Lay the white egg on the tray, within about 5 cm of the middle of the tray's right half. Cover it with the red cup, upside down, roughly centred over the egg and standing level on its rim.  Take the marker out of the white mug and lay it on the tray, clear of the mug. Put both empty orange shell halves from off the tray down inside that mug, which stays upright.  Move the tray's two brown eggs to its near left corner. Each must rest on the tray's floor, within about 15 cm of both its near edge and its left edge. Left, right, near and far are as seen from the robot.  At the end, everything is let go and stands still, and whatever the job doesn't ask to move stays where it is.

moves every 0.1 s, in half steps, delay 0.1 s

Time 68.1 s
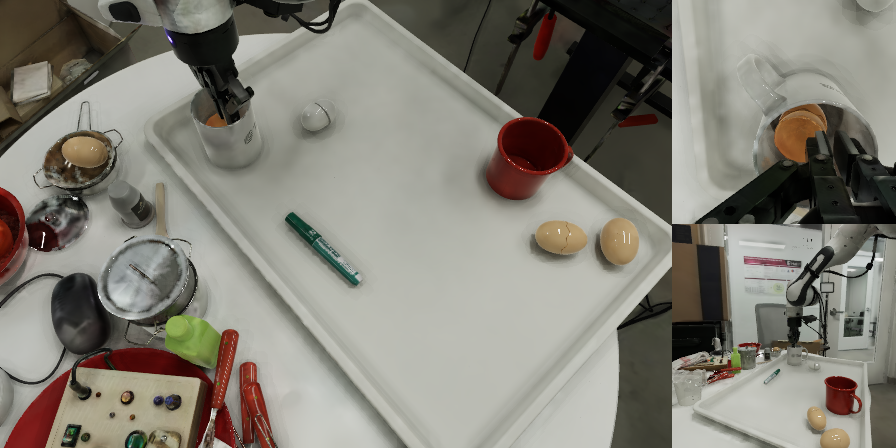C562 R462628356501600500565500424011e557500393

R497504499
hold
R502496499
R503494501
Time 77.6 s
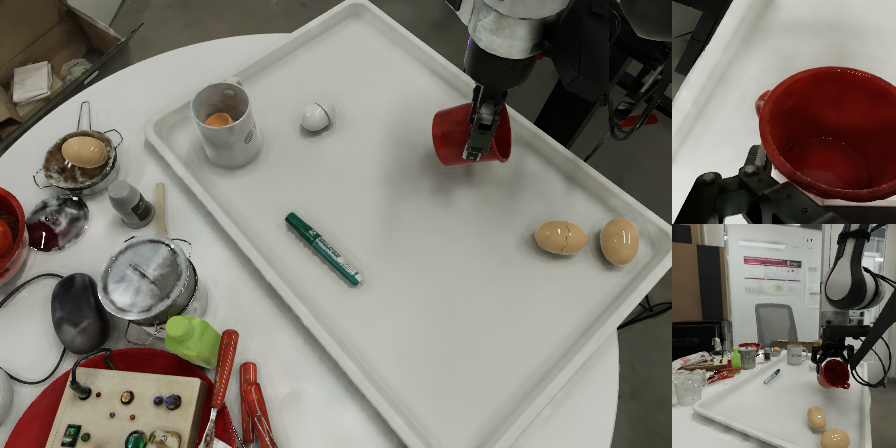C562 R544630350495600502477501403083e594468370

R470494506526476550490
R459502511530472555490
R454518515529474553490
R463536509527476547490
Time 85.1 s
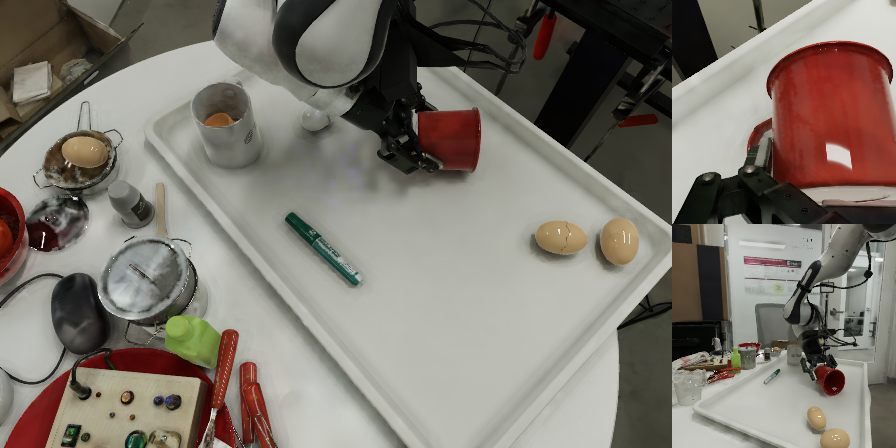C562 R539639352579561492490500401081e560506380

R502494499500500500460
R501496502500500500460
R499498503500500500460
hold
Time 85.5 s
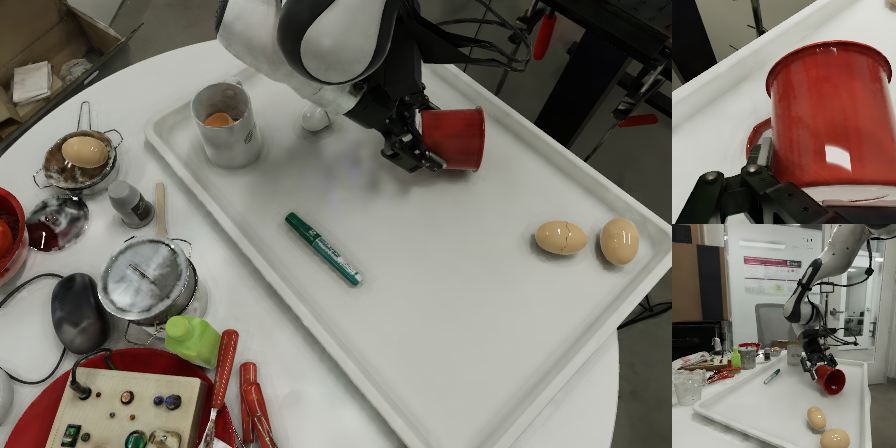C562 R539638351579561492490500401081e561505381

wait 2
R496486502
R496472502501500502490
R474448511506502524490
R454430520513506545490
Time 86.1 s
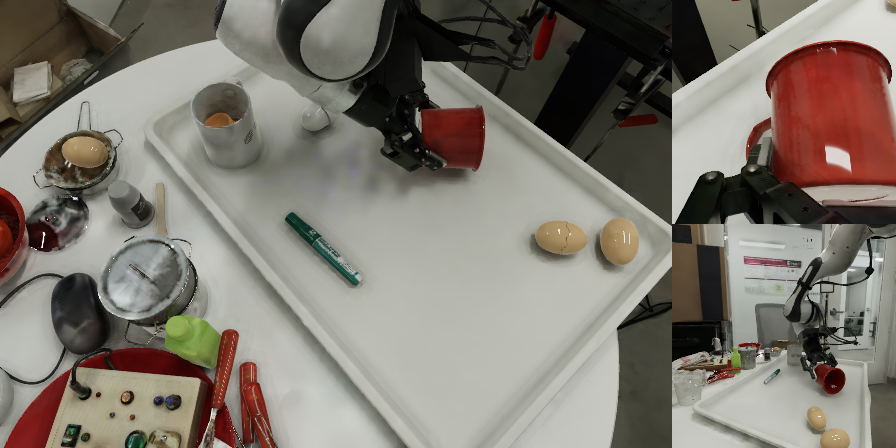C562 R538636351577563491489499401081e562500381

R434428533519508566490
R429428542525510579490
R431436547528512586490
R434444550529512588490
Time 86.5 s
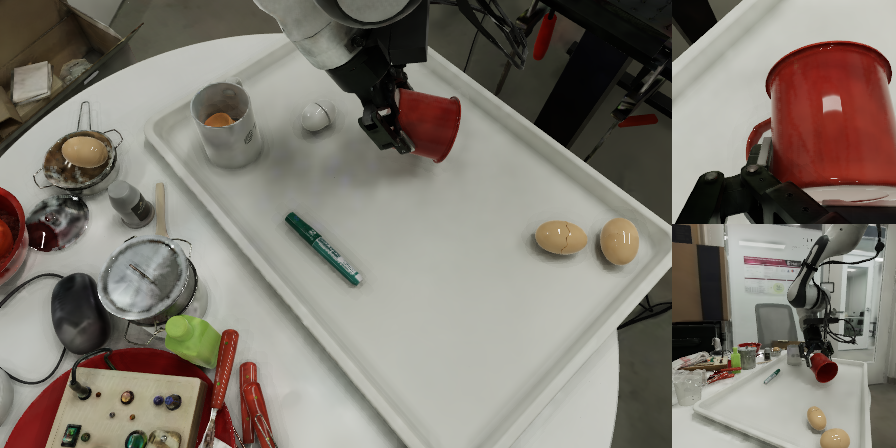C562 R523629354547588493483501401081e571484379

R435450552529512588490
R433454553528514586490
R428456550526514587490
R422458546524514587490
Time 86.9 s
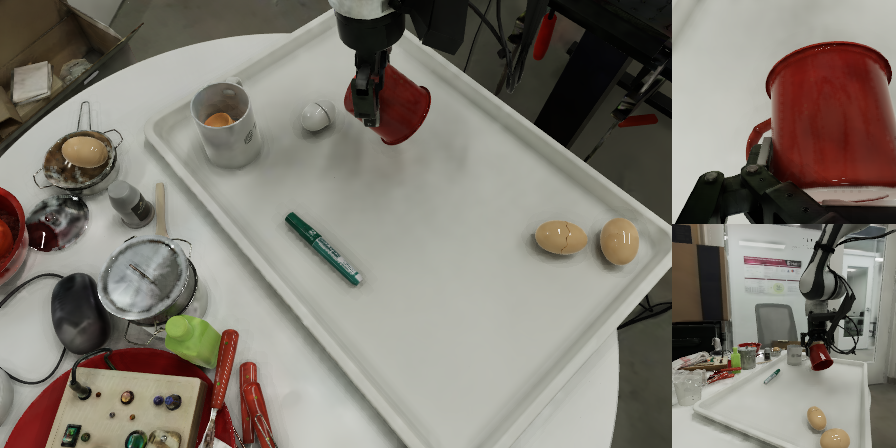C562 R510623361502600504475505403081e584473374

R417458544525514589490
R411460540525512589490
R408470535525510585490
R404482530527510582490
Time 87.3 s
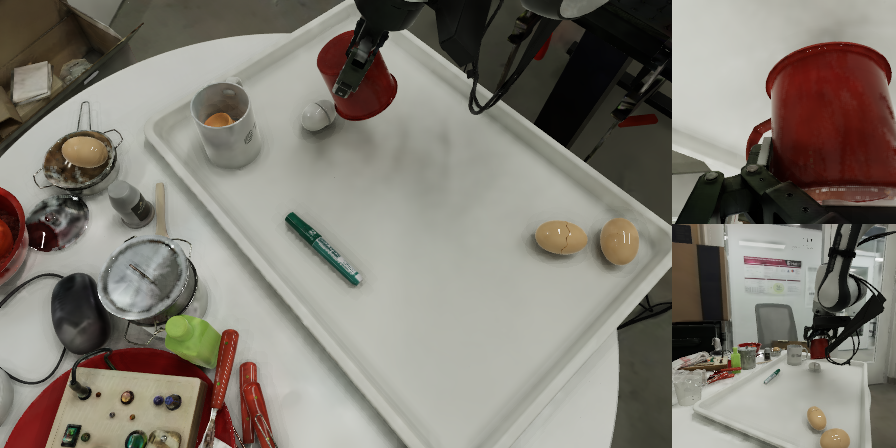C562 R501616367461591515465501406081e595476361

R415506521520506563490
R428524509515502546490
R441522499510500528490
R448510496505500517490
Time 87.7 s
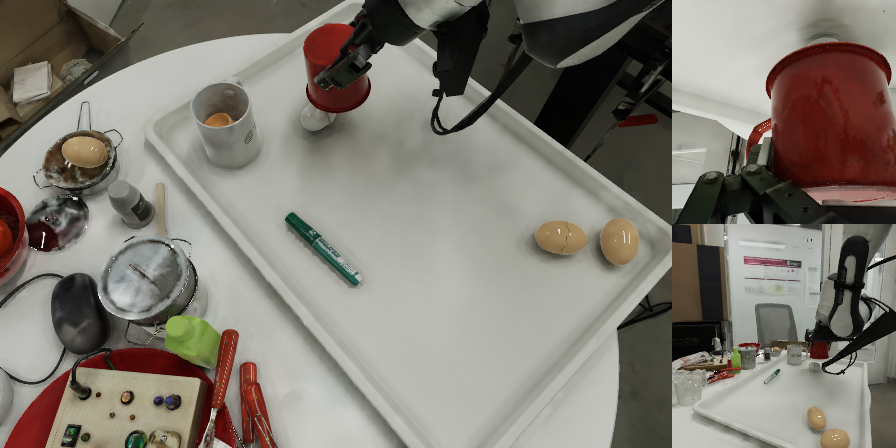C562 R495619372442578524462500407081e602490347

R456496488503498512490
R462488483501498508490
R469488483501498508490
R471490484501500506490
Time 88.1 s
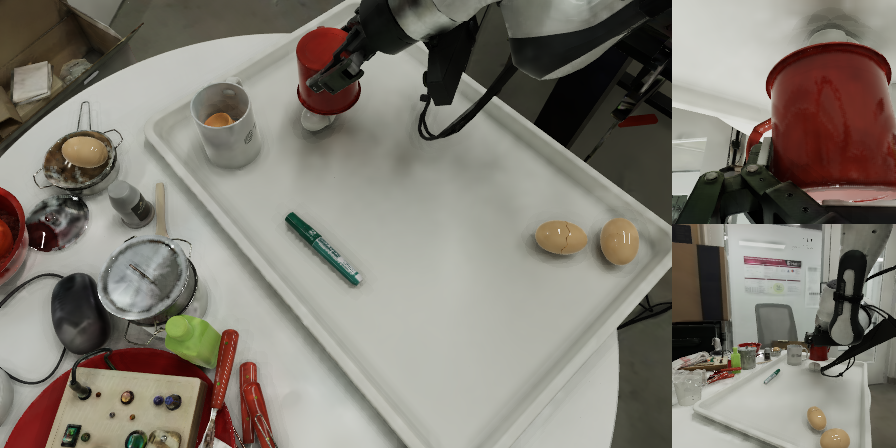C562 R493620372440576524462500407081e602495345

R477494488
R486500493
R495504498
R501506502
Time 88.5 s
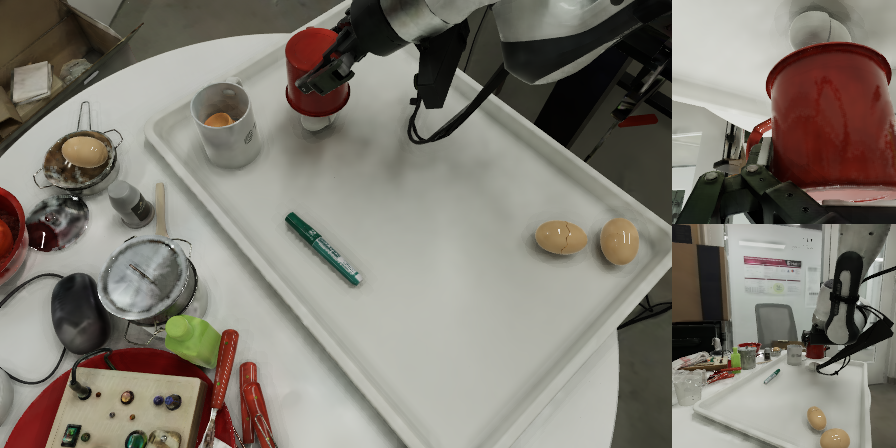C562 R489618370437574524463498407081e602496344

R503504503
R503502503
hold
hold
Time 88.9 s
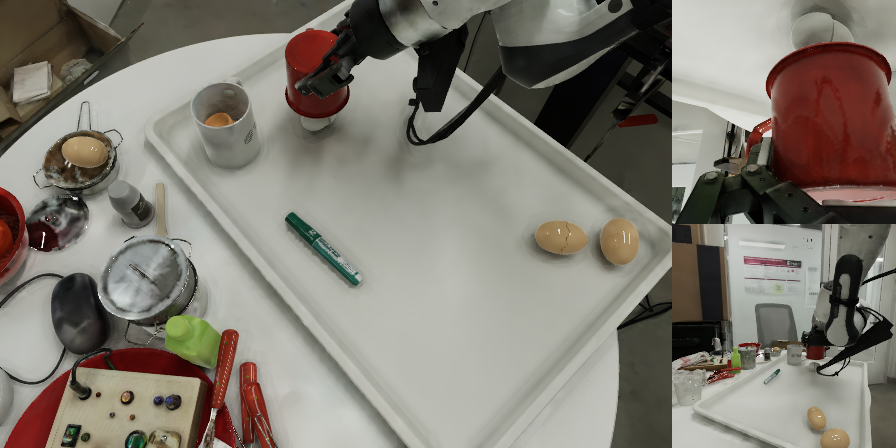C562 R490619370438574525463500407081e603498343

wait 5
R503510497
R501524497
R500544496498498496490
R500564496
